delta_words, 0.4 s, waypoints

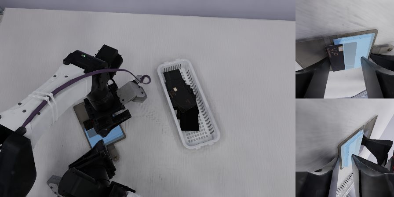R -128 731 152, -35 65 67, -30 -76 58, 27. L -129 729 225, 16 98 -14, 42 -20 -89, 65. Camera 752, 0 92 38, 100 0 0

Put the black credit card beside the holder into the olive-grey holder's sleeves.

R right 3 down 5 near 1 tipnear 1 tipright 1 open 1 L right 6 up 10 near 19 tipnear 3 ccw 1 close 1
